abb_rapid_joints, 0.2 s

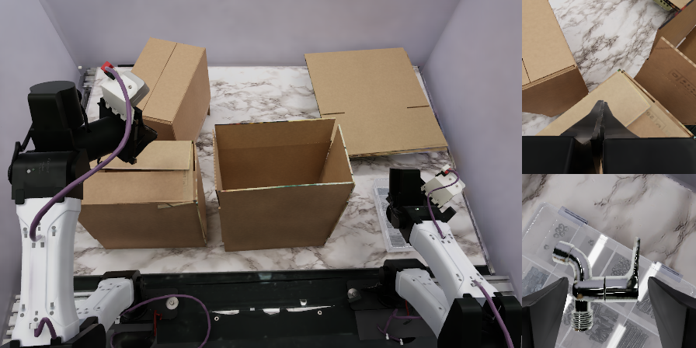R joints 0 47 20 -26 45 43, 190 -404 67, 41 -70 -58, -86 -51 1, 84. L joints 1 57 79 -53 38 19, 246 219 346, 69 -59 -42, -65 -76 0, 0. Camera -193 53 933, 50 -6 -86, -5 -100 4
T_ROB_R: MoveAbsJ [-0.4,47.3,20.3,-26.5,45.1,43.2], vmax, fine, tool0;
T_ROB_R: g_MoveTo 83.7;
T_ROB_L: MoveAbsJ [0.7,56.8,79.5,-53.5,37.6,19.4], vmax, fine, tool0;
T_ROB_L: g_MoveTo 0.0;

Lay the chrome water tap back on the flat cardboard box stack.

T_ROB_R: g_MoveTo 44.3;
